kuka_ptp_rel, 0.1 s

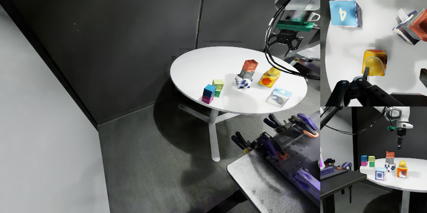R joints -2 40 -41 -99 32 123 16, 527 -382 221, -2 7 -100, 94 33 1, 88. Camera 132 545 598, 65 -26 -71, -43 -90 -7

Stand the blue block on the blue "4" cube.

PTP_REL {A1 1.81, A2 -0.82, A3 0.35, A4 -1.04, A5 0.23, A6 -0.65, A7 1.35}
